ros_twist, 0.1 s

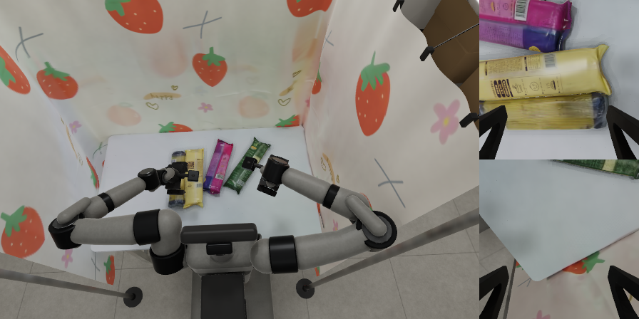R 266 -172 331, 22 -1 -98, 89 -41 21, 89. L 341 177 163, 17 -31 -94, -97 9 -20, 90. Camera -169 -46 1279, 48 -1 -88, -3 -100 0

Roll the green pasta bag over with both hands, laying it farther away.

right_twist: {linear: {x: 0.002, y: 0.102, z: -0.020}, angular: {x: -0.23, y: 0.05, z: 0.62}}
right_gripper: {position: 0.089}
left_twist: {linear: {x: 0.053, y: -0.012, z: 0.019}, angular: {x: -0.49, y: -0.29, z: -0.25}}
left_gripper: {position: 0.089}
